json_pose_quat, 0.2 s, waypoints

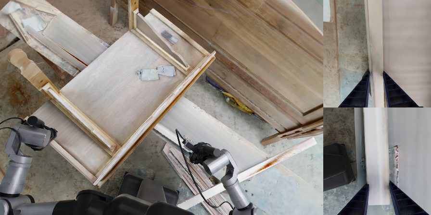R 333 -126 18, 8 33 -94, 97 -25 -1, 40. L 123 583 123, -10 20 -98, 92 -34 -17, 28. Camera 278 97 1220, 18 2 -98, 34 -94 5
{"right": {"position": [0.333, -0.126, 0.018], "rotation": [0.108, -0.780, -0.602, -0.136], "gripper": 0.040}, "left": {"position": [0.123, 0.583, 0.123], "rotation": [0.110, -0.819, -0.562, -0.014], "gripper": 0.028}}

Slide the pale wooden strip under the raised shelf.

{"right": {"position": [0.347, -0.069, 0.019], "rotation": [0.108, -0.778, -0.604, -0.136], "gripper": 0.000}, "left": {"gripper": 0.000}}
